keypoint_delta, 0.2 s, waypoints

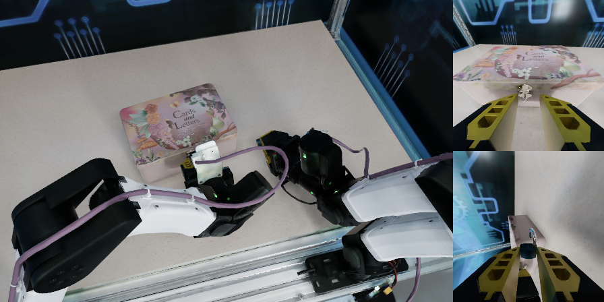R 88 622 423, -52 37 77, 24 93 -29, 23. L -67 632 385, -40 26 88, 91 0 41, 32. Camera 702, 0 84 54, 100 0 0

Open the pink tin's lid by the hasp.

R500500500506522493494478507 L493510506502498502494496498
